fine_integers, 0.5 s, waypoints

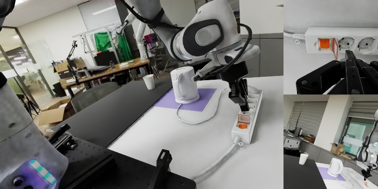R 498 -391 84, -2 -21 -98, 99 -12 0, 0. Camera -4 -418 382, 70 63 -34, 56 -78 -28
49787,-39115,8375,22383,19860,-2356,0

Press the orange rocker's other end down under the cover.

49558,-39189,8604,22544,19909,-2219,0
